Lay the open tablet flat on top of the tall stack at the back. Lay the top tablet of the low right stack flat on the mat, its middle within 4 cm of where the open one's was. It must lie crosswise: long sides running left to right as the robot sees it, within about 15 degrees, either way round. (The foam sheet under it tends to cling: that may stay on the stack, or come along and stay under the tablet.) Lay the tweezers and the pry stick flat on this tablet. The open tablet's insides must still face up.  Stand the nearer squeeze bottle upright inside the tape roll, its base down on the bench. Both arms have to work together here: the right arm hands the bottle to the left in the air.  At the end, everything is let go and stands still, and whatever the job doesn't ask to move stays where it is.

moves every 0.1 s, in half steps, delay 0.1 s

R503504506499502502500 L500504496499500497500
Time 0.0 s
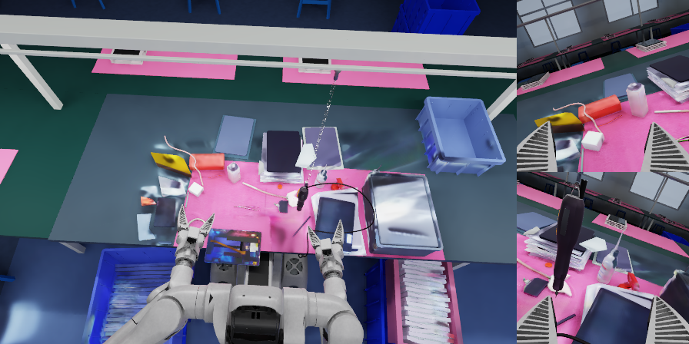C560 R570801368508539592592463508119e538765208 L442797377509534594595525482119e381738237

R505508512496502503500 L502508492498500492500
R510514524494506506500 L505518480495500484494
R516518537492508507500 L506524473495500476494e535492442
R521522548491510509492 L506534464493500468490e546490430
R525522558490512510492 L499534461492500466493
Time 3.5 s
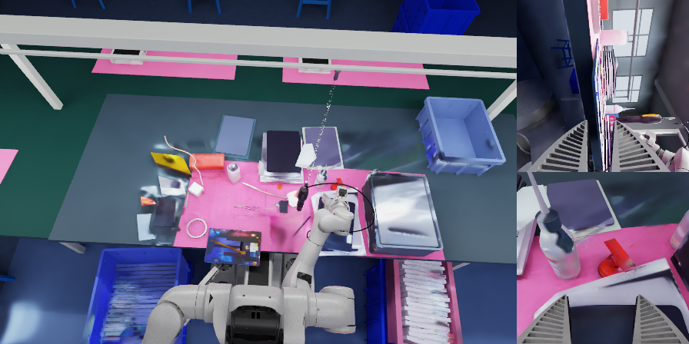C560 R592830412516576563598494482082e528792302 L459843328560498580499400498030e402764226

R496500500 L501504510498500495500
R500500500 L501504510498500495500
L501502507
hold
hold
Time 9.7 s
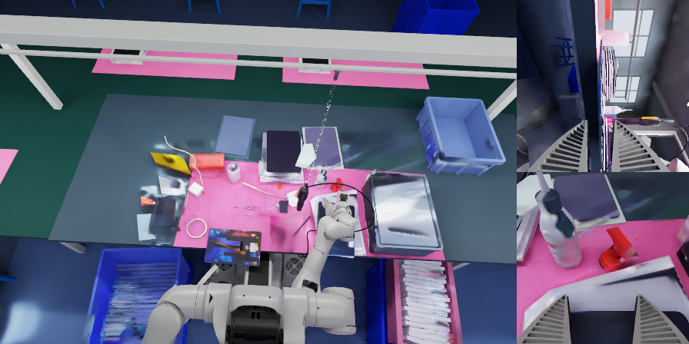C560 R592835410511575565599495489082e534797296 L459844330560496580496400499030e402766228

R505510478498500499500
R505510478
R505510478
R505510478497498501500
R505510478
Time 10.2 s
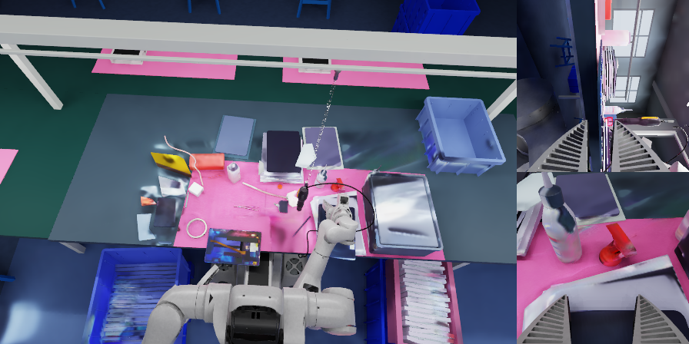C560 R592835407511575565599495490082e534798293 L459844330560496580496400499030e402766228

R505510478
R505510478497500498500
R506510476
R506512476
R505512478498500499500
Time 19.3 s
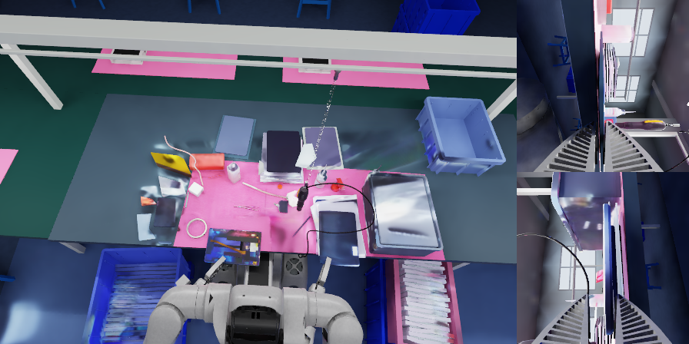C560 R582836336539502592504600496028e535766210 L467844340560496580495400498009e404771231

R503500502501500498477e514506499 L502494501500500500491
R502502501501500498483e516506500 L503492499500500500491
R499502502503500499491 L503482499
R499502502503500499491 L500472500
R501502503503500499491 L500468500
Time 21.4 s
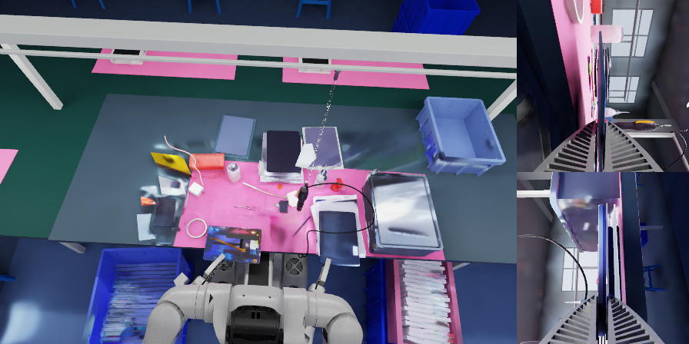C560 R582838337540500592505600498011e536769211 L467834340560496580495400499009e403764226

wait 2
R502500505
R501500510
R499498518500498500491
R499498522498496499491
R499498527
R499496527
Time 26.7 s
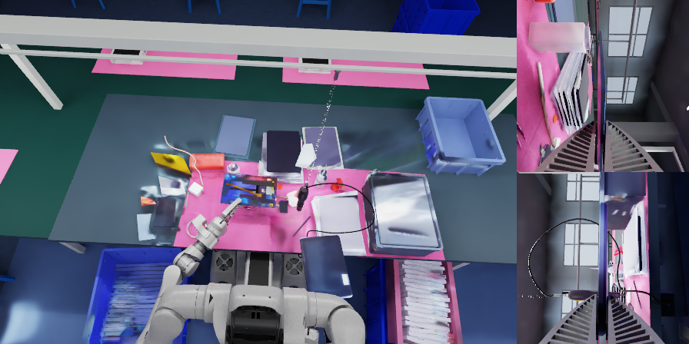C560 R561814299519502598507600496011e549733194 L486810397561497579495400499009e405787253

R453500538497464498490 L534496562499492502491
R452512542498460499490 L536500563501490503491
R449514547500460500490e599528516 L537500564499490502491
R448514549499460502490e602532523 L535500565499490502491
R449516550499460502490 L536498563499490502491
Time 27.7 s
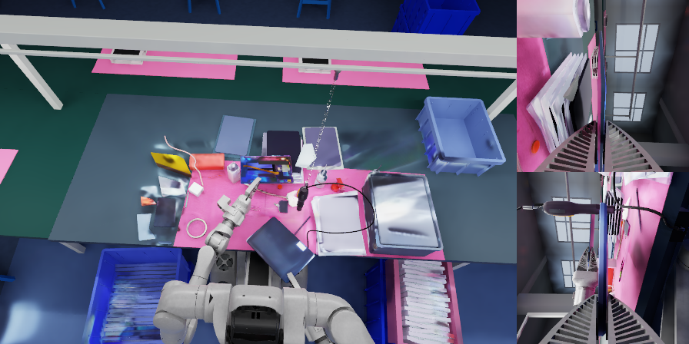C560 R534822323453508588510599497011e593745207 L508811425550502587498400503009e426801274

R451514551500458500490 L538498563499490502491
R449514550499460502490 L538498563499492502491
R449514550499460502490 L541496562499492502491
R452512553500460500490 L541498562499490502491
R454512557500462500490 L541496562497490501491
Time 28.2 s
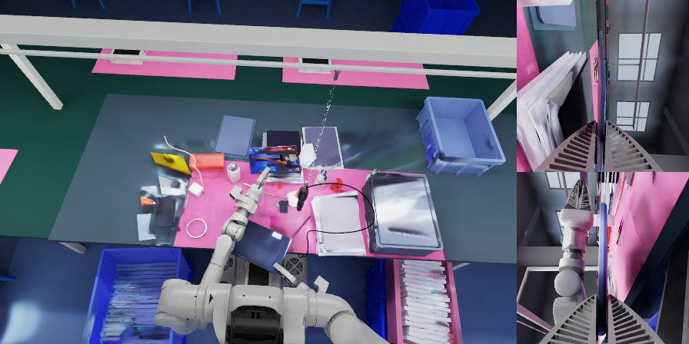C560 R520827333427509567511599499011e608755224 L518812438544503590499400504009e437803286

R455512555500462500490 L540496559497492501491
R477502542502478501490 L525492537
R483498543503484502490 L521498532499496502491
R476508535499482502490 L522506535499494502491
R481502538502486501490 L520502530
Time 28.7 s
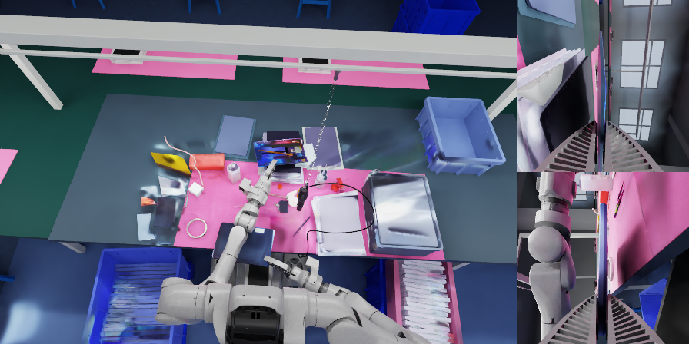C560 R509832341411510544511599500011e612768242 L526814449539506592499400507009e446802297

R487502532503490502490 L514502524
R486510522502492501490 L511508522e500492532
R488506521 L508508518501498503491e496492532
R493500517 L501504514
R494502510 L498504512
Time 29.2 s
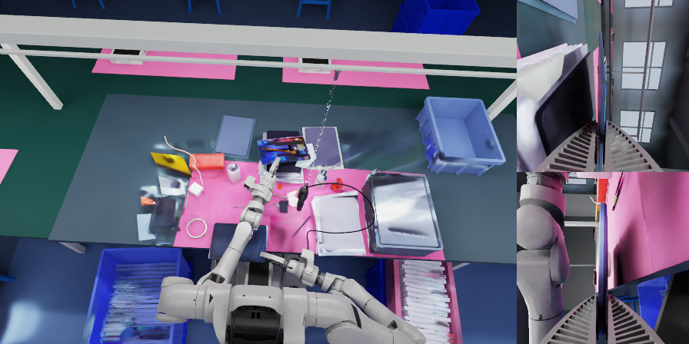C560 R506834345409510539511599502011e610775249 L529816453539506592499400507009e448801303

R495506509 L500506509
R496506507 L501506507
R498504508 L501506507
R498500508 L501504507e493496517
R496500507 L499502506e490496517
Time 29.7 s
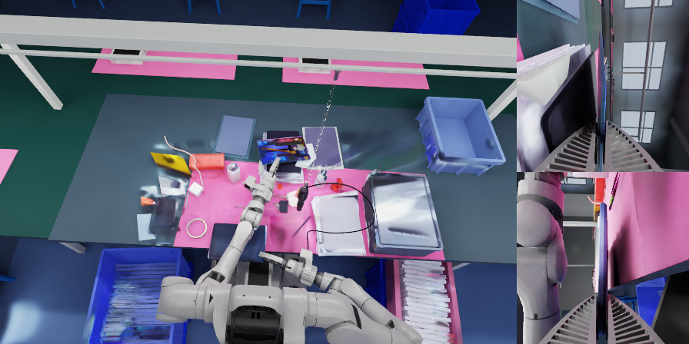C560 R505837346409510539512599502011e608777250 L530818454539506592499400507009e448800305

R496500507 L495504509
R497498505 L495502509
R500496504
R500496504
R500496504
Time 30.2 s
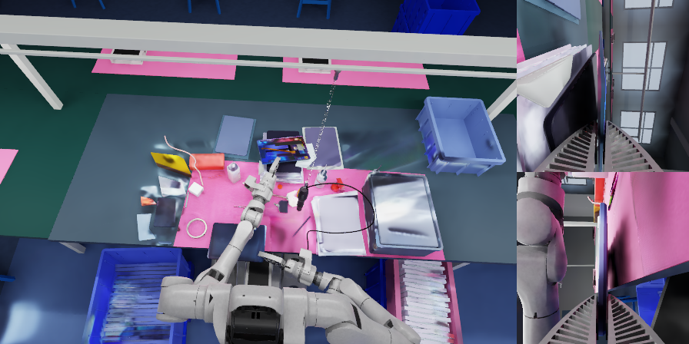C560 R505837347409510539511599502011e607778250 L530819455538506592499400507009e447799307

R500496504
R499496502
R499496502
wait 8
R502500501499498497504 L500500500497498501505
R502502501497498496500 L501500498496498503500
R502508501495500488514 L499500497491500504514
R502508501493500484500 L498502499485500506505
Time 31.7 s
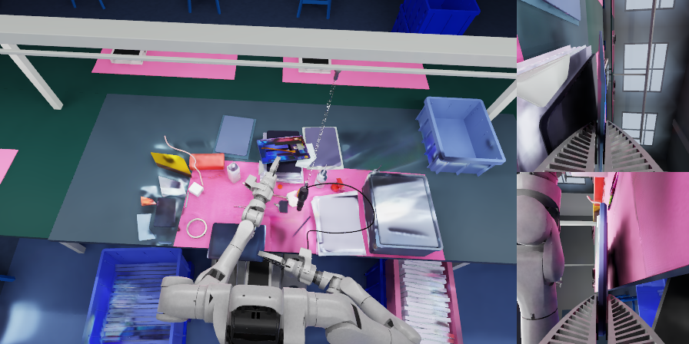C560 R504837347409511539513599501013e608778250 L530818455537508592500400508011e448799307

R501516494490498481514 L499504497482500508514
R501518494490498476506 L502502497479500509510
R503516495490498476514 L504496497480500507517
R502516492491498479513 L504494497483500506512e496492523
R509514489493498484512 L500496491488500505510e491496516
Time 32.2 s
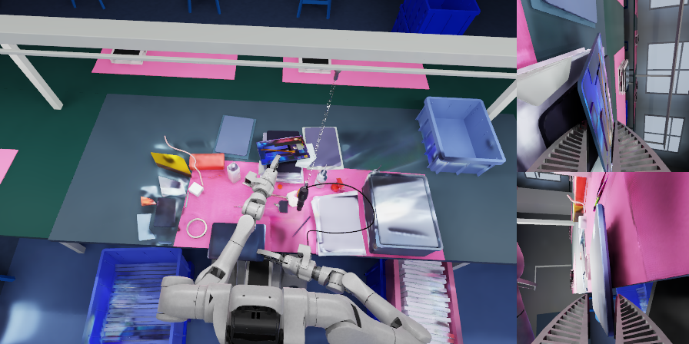C560 R504838348412529537529596494035e613771250 L530819455536525590507403525034e448799308

R513512489494500490507 L487496490493498505506
R522512485495500493500e507484488 L485502478
R530508483e504482484 L485502466
R536506477498500495500 L480508459500504504500
R542504478500500491500 L478506458503508506500
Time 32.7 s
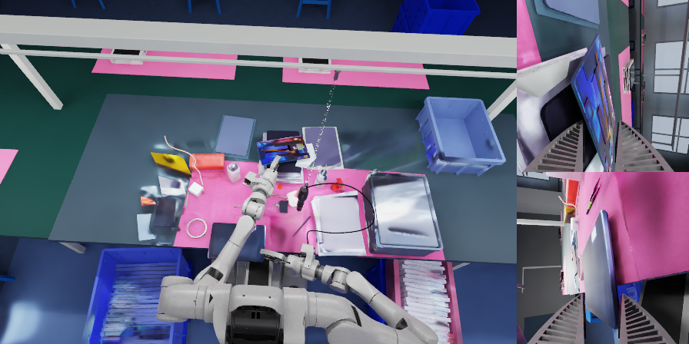C560 R509838347414534537534594492044e616766249 L528816451536529589509404527041e445799308

R547498485505504482500 L479506461507516513500
R548494492508506477500e497462448 L479504463509522517500
R545496489507506474507e483474431 L477504467514526519500
R548490497510510474507 L477504467515530522500
R549486502514510471508 L476504468514530524495
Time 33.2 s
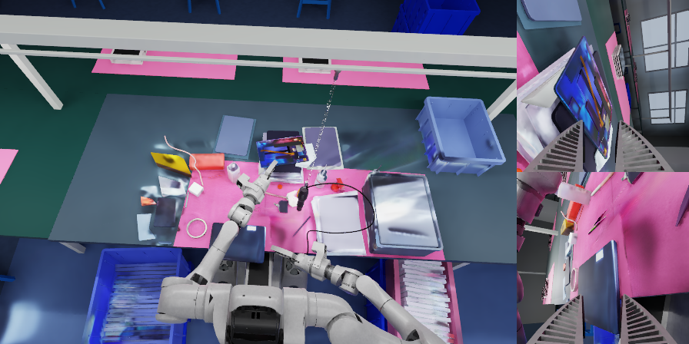C560 R523831351424544547551586501049e616756238 L523814442550523584526404511042e428798303

R552484509515512469505 L476500468515530522495
R553482511515512469506 L478500469517530523500
R554478514514512471505e455502436 L477500471516528525500
R556476518514512471507e447512438 L476498473517528523500
R558472523517512470505 L476496473517528523500
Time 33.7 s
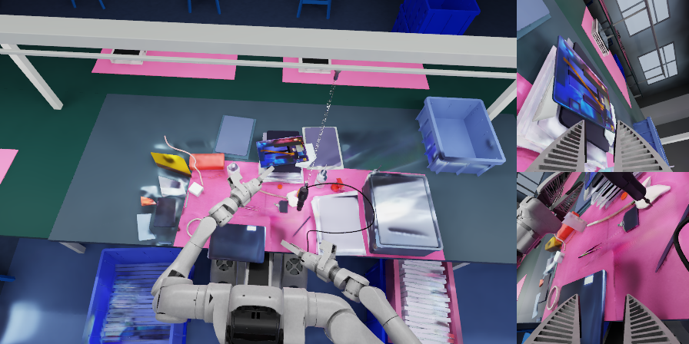C560 R535823355440553560569572506056e609753224 L519813434565521573542410489037e410791305

R559472526518512469506 L473500474516528525500
R558474523518512469505e450510458 L475500475517528523500
R558472523517512470507e443520459 L471508477517528523495
R561468527518514471505 L469516478516528525495
R559474533518512471506 L471522479516528525500
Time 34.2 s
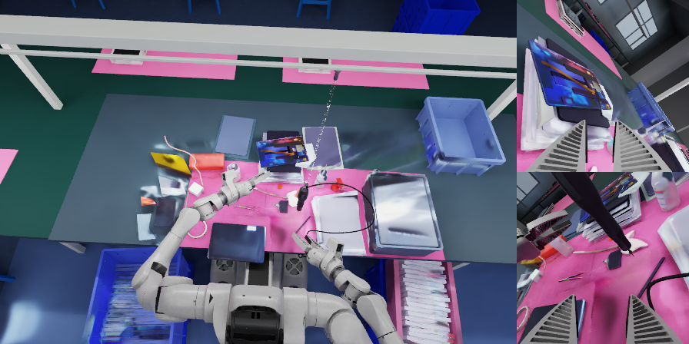C560 R550813362463554576588547509065e597756214 L513812426580524556551424460032e396779310

R554480535515510474500 L471528479517530523500
R546492541513508477500e481540510 L470530481515530522500
R540498552512506482500e487554523 L468530484515528522500
R539504561510504483500 L469528485518528521500e489468524
R536512563509502484500 L469526485518526521500e494470524
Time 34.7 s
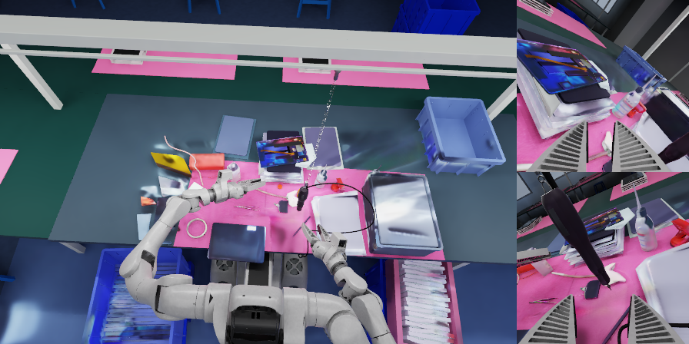C560 R559811371476550583594532508068e594762215 L508818419588531537548439437032e391768317

R533514564509500484500 L473528483516526520500
R535510568510502483500 L471524486517528519500
R537508569510502483500 L471518491519528520500
R537508569509502484500 L472518493519526520500
R537508569509502484500 L474516493520528518500
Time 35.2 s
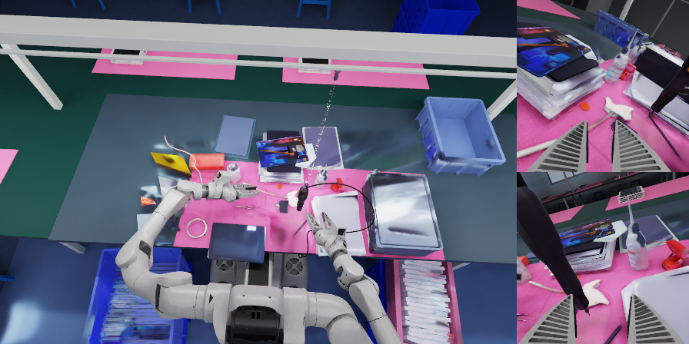C560 R566814386481547586597521510068e599772227 L501826412589542517536457417032e390761323

R536506571511502485500 L475518491520528518500
R537506569511502485500e506534551 L474516493520528518500
R537506569510502483500e503532552 L475516491520528518500
R537508569509504484500 L477516492520528518500
R540508568509504484500 L478518490520528518500
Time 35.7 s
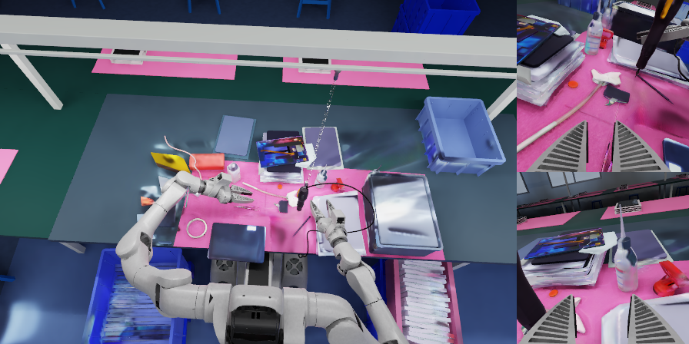C560 R572818402486543589599509511068e601779240 L494832405583555500516475404032e391756329

R530498544509502489500 L488506500513514510500
R526496540508502490500 L493504501511512509500
R523504540506502490500 L488514493514518512500
R527500542506502490500 L490510494513518510500
R519496527504502493500 L495504502509508505500
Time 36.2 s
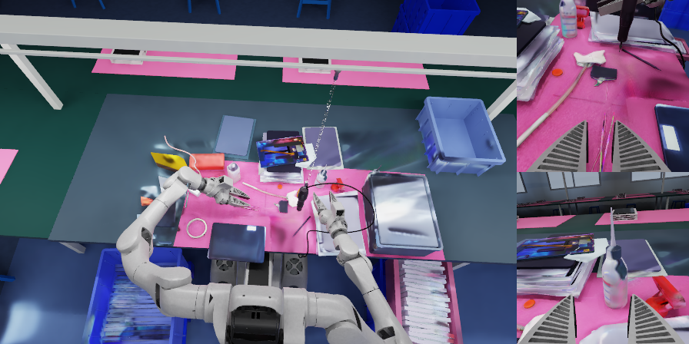C560 R576820413490539592599501510068e601783249 L490836402576565492500487401032e392753333

R518498521504502493500 L496506503507506504500e500480512
R518502521504502493500 L496508500508508507500e501476514
R518500521504502493500 L492496514510506506500
R517498519503502495500 L494498510509506505500
R515500515503502495500 L498504503505506503500
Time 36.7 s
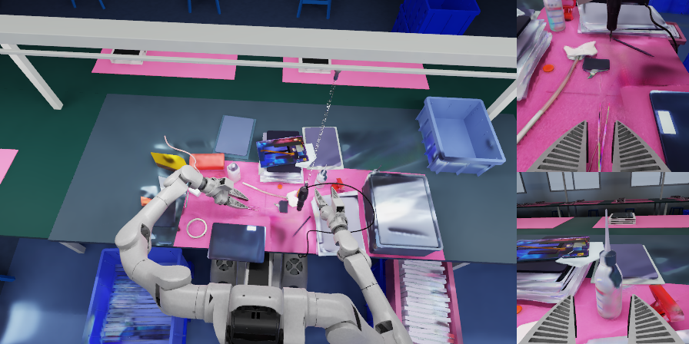C560 R579821418491537593599498510068e601785253 L488838401572569489493491401032e393749335

R512500511503502495500 L500502504505504503500
R512500511 L501504503505504503500
R514498512 L502504501505504503500e500482509
R514498512501502494500 L499504502506504501500e500478509
R511500509501502494500 L498490515507502499500
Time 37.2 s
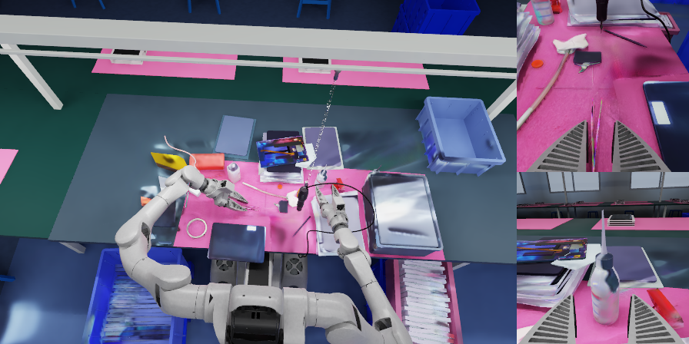C560 R580821421492536593599497510068e601786255 L487840398569571486488493401032e393748336

R511502504 L502492513
R511502501 L503498506
R511500501 L504500505
R511500501 L504500505
R511500501 L504500505
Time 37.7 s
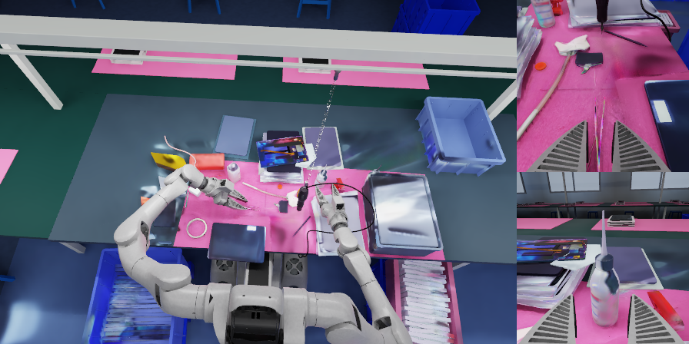C560 R580821421493536593599495510068e601786256 L487839400568572487487494401032e393746337

R507502499 L504500505
L503500504
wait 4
L500504500
L500506500
L500510500
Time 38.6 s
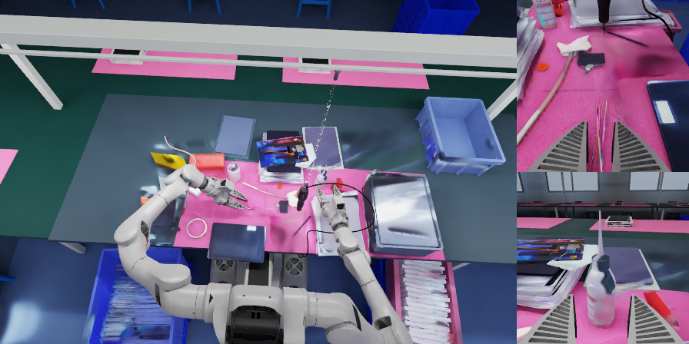C560 R581821422494535593599494509068e601786256 L487839401569572488487495401032e393746337

L500516500
L500520500
L500520500e508492511
L498514499e505488512
L495496513
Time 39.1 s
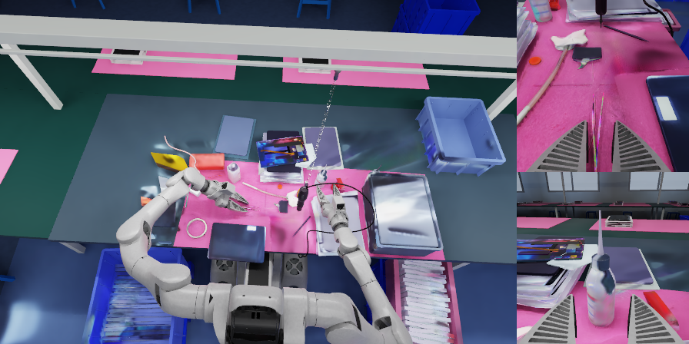C560 R581821421494536593599494509068e601786256 L488844399569571487487494401032e394747338

L495502509
L499508502
L500508500
L498510499
L498510499
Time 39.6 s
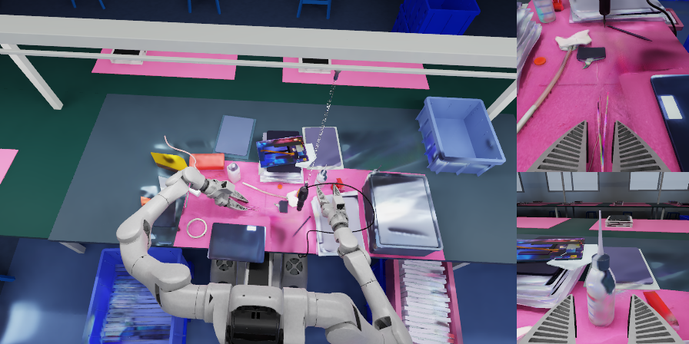C560 R581821421494536593599494509068e601786256 L488844401569571488488495401032e395746339

L498510499e505492507
L498508499e504490509
L494498506
L495500504501500503468
L496500503501500503468
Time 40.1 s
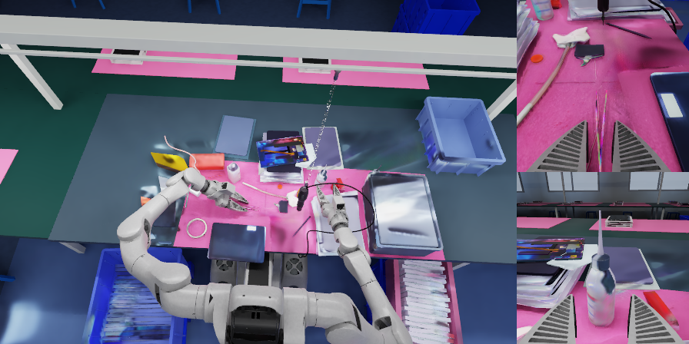C560 R581821421494536593599494509068e601786256 L488846400569571488487495401011e395745340

L496500503499500502489
L496502503499500502492
L497502501500500500492
L498502499500500500492
hold
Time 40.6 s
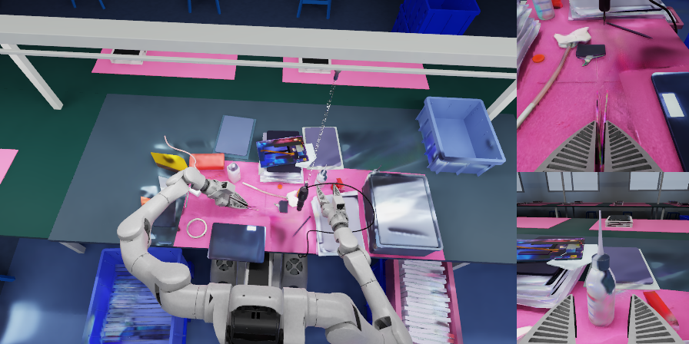C560 R581821421494536593599494509068e601786256 L487846401569572488487495401008e395745340

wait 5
L500498500
L500494500
L499486497
L500480496
L496474486
L495470476500496500492
L491474463500490500492
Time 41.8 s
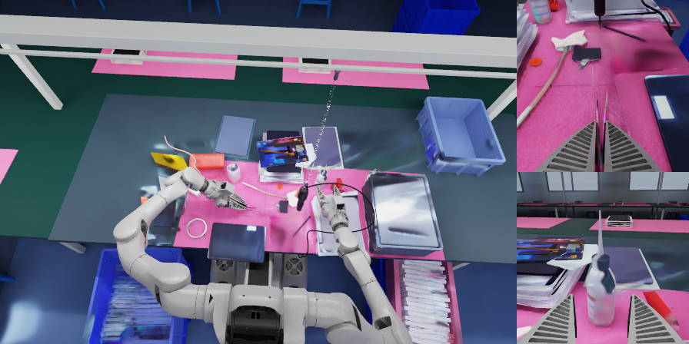C560 R581821421494536593599494509068e601786256 L487841398569572488488496401008e391742336

L486482447499488502492
L479492435499482502492
L477494434497476501492
L474504428497470501492
L474506428499466502492
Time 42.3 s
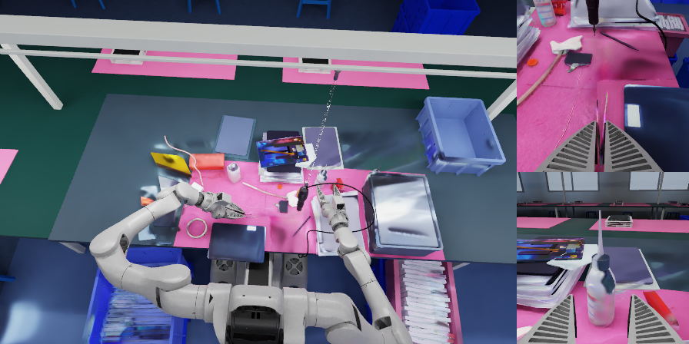C560 R581821421494536593599494509068e601786256 L485837385570571499503496400008e381735323

L472510427496466503492
L474510435496470503492
L480534418490476501492e487518404
L480542400487474502492e488516402
L480542397487472502492e486512398
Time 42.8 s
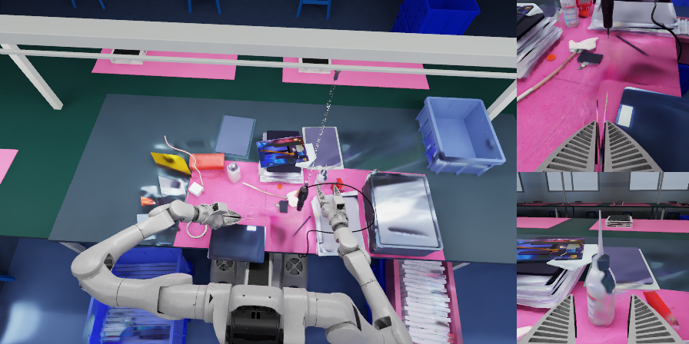C560 R581821421494536593599494509068e601786256 L481834380569571516522501402008e375731307

L479538399487472502492e484528390
L479536406487476502492e483540394
L475540417487478502492e487546401
L473544430487482502492e490548416
L488544440487490499492
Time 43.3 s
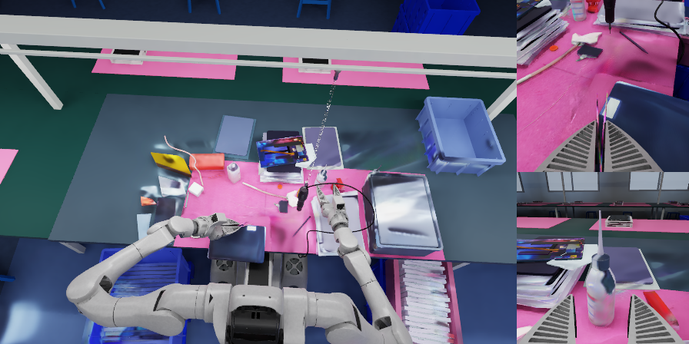C560 R581821421494536593599494509068e601786256 L479837370566571523535499406008e373737292

L499516477496496500492
L499510493e503532479
L499510497e505540480
L505504503
L503502502
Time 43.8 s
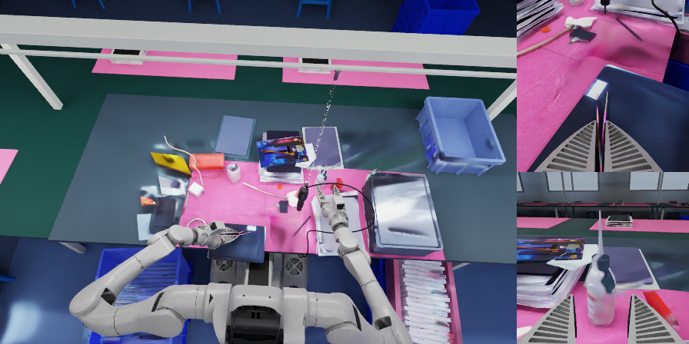C560 R581821421494536593599494509068e601786256 L478842364565572523537496407008e373745284

L499502502
Le503518490
Le503516490
hold
hold
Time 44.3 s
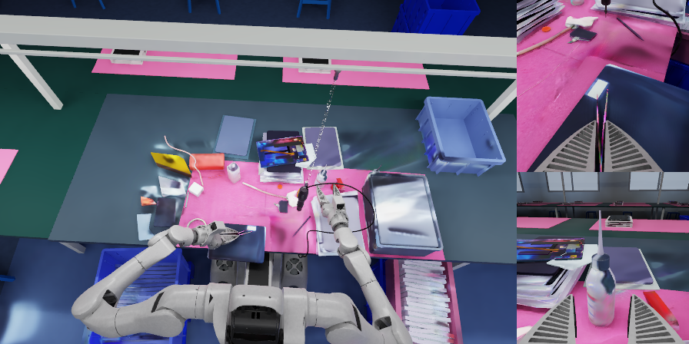C560 R581821421494536593599494509068e601786256 L478843365565572523538496407008e373747283

hold
hold
hold
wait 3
L500502500500500500514
L502500501
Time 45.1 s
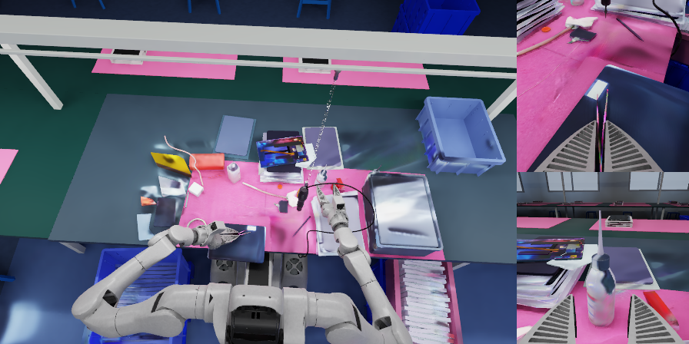C560 R581821421494536593599494509068e601786256 L478843364565572523538495407009e373747283

L501500503500500500512
L502500501e502514492
L500492500e501514489
L503484502
L506476501
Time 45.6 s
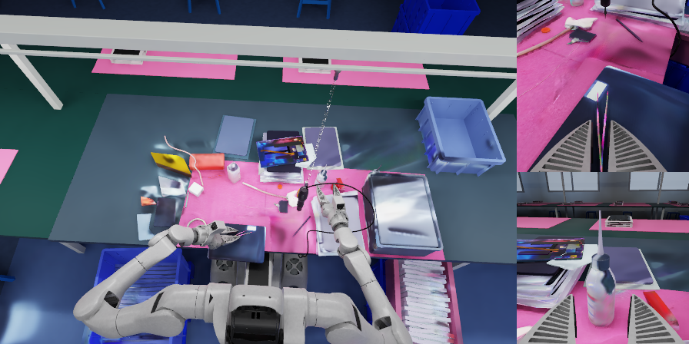C560 R581821421494536593599494509068e601786256 L478842365565572523538495407020e374749282

L510470499498498499500
L525472500498496499500
L537478504501492498500
L550482509503490499506
L564490508500490500506
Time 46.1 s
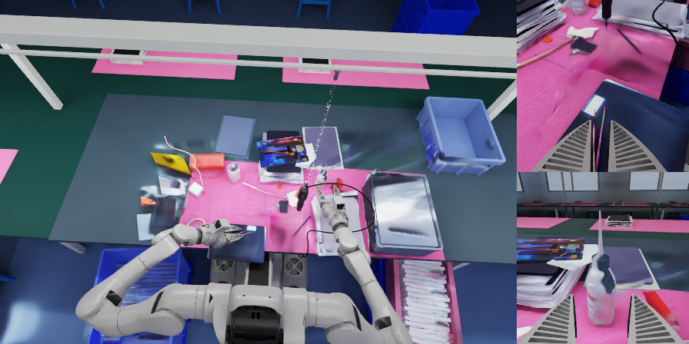C560 R581821421494536593599494509068e601786256 L484836364564572525541494409021e375752284

L568488517503488499505
L568482526505488498500
L572484519504488497500
L572484519504486497500
L575486514503488499505
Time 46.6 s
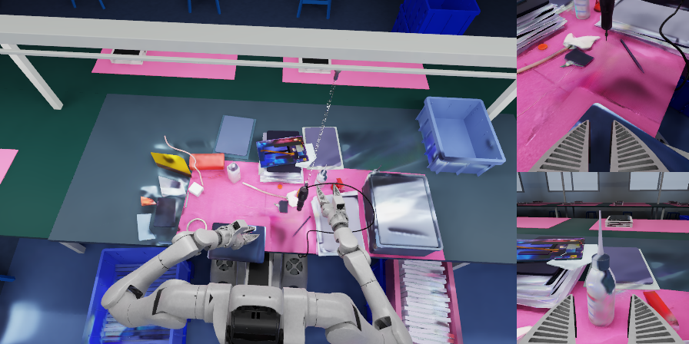C560 R581821421494536593599494509068e601786256 L501837365561573532551495414026e384770293

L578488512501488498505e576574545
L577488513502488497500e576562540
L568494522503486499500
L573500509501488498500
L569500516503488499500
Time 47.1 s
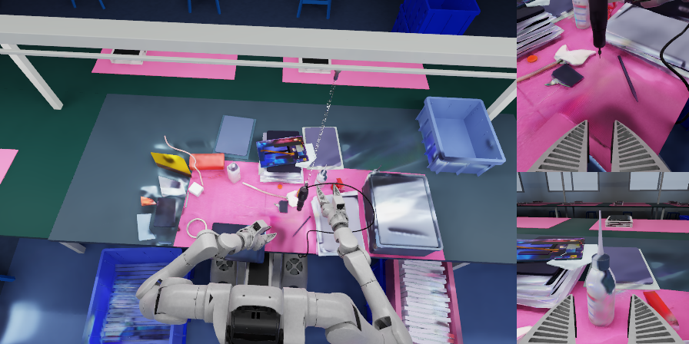C560 R581821421494536593599494509068e601786256 L520837367557572539561495421030e403788301

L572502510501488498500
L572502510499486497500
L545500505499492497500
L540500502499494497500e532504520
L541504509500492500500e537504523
